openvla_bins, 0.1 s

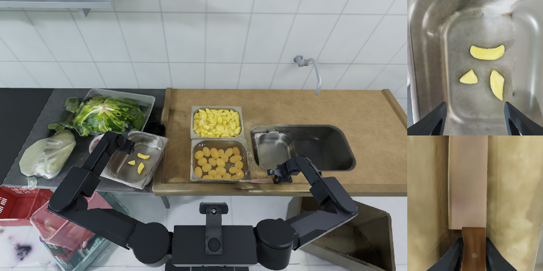R 420 254 1243, -22 56 80, -5 -83 56, 23. L -402 72 1147, 7 35 93, 95 28 -17, 59. Camera 1352, 1 -56 -83

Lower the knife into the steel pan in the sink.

128 128 128 128 128 128 24 128 128 128 128 128 128 152
